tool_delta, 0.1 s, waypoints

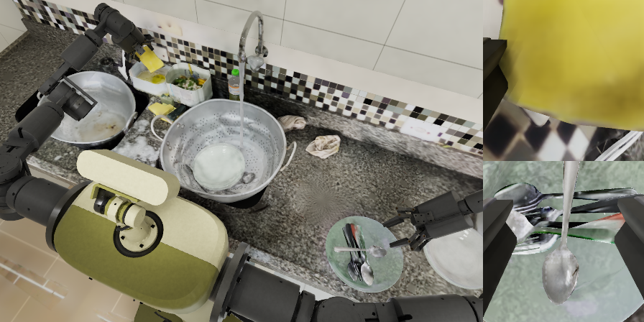R 432 891 303, -55 83 -5, -10 0 100, 48. L -403 897 1083, 8 87 49, -75 38 -54, 59. Camera 1088, 0 85 53, 100 0 0

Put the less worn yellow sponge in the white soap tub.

R498499502500499500503 L511510524493494505496
